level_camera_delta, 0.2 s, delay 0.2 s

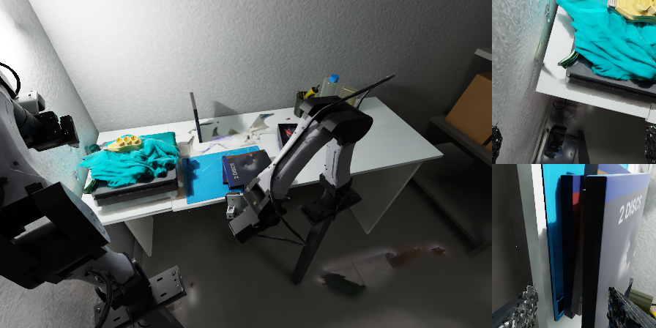R 22 611 472, -21 54 82, -11 -84 53, 47. L -434 355 392, -23 88 42, 88 1 48, 94. Camera 669, 0 72 70, 100 0 0

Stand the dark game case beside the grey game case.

R503497508505498499501 L500500500
